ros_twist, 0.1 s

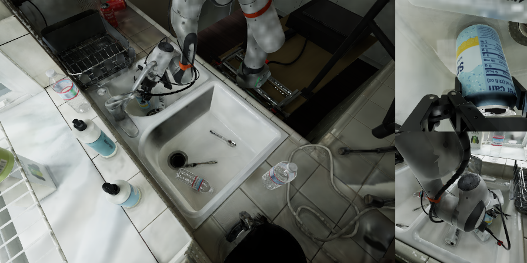R 577 -273 -115, 49 -21 -84, 36 93 -3, 59. Camera 737 434 723, -28 -36 -89, -78 62 0

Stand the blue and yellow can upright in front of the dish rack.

twist: {linear: {x: -0.025, y: 0.011, z: 0.069}, angular: {x: 0.00, y: 0.00, z: 0.00}}
gripper: {position: 0.059}
